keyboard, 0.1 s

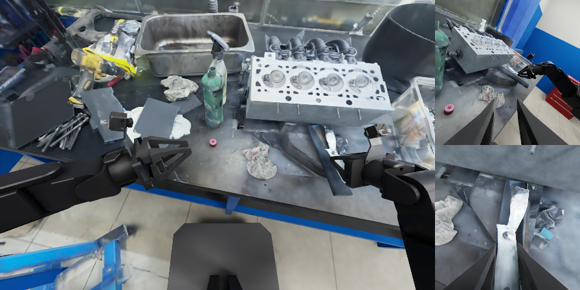R 330 407 187, -11 73 67, 99 -1 17, 28. L -72 299 164, 92 6 39, 38 -45 -81, 29. Base. Camera 515, 0 87 50, 100 1 0

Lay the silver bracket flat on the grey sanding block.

R> d1 f4 w1 x28
